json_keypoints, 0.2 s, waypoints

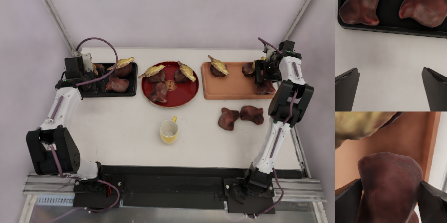R 509 -445 68, 45 3 -89, 7 -100 1, 72. L 376 361 168, 68 10 -73, 15 -99 0, 85. Camera -179 12 939, 50 2 -87, 3 -100 -1
{"right": {"points": [455.5, -448.3, 175.2, 505.6, -399.1, 67.5, 512.3, -490.8, 68.1]}, "left": {"points": [294.8, 347.9, 255.3, 384.4, 308.4, 168.1, 368.5, 412.7, 168.4]}}

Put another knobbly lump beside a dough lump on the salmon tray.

{"right": {"points": [461.1, -448.5, 184.9, 517.6, -417.7, 80.4, 522.2, -468.8, 80.4]}, "left": {"points": [294.9, 347.9, 255.3, 384.5, 307.9, 168.1, 368.5, 413.2, 168.3]}}
